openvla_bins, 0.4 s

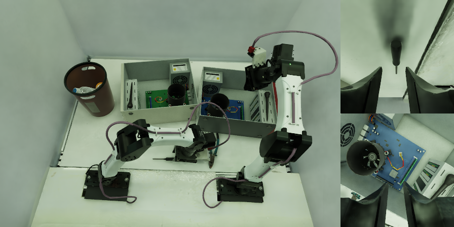R 341 -122 880, -28 -8 96, 91 -33 24, 24. L 26 203 963, -15 48 87, -1 88 -48, 37. Camera 990, 0 -48 -88

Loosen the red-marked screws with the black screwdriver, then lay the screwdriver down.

128 128 128 128 128 128 69 127 137 140 128 128 128 109
